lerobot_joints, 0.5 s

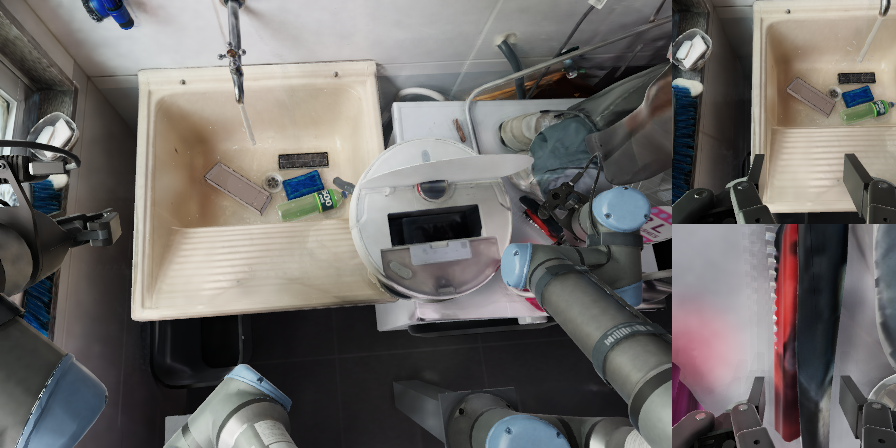R joints -98 -99 -135 -30 77 -50, 391 -531 28, 7 -24 -97, 64 -73 22, 52. L joints -46 -53 -110 -85 70 41, 371 334 430, 49 0 -87, -1 -100 -1, 55. Camera 189 47 980, 27 -6 -96, -7 -100 4
{"right_j1.pos": -98.0, "right_j2.pos": -99.3, "right_j3.pos": -135.2, "right_j4.pos": -29.6, "right_j5.pos": 77.2, "right_j6.pos": -49.9, "right_grip.pos": 60, "left_j1.pos": -45.9, "left_j2.pos": -52.7, "left_j3.pos": -110.5, "left_j4.pos": -84.9, "left_j5.pos": 70.3, "left_j6.pos": 40.6, "left_grip.pos": 63}

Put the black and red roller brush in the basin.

{"right_j1.pos": -98.2, "right_j2.pos": -99.2, "right_j3.pos": -135.2, "right_j4.pos": -29.7, "right_j5.pos": 77.2, "right_j6.pos": -50.1, "right_grip.pos": 13, "left_j1.pos": -45.9, "left_j2.pos": -52.7, "left_j3.pos": -110.5, "left_j4.pos": -84.9, "left_j5.pos": 70.3, "left_j6.pos": 40.6, "left_grip.pos": 63}
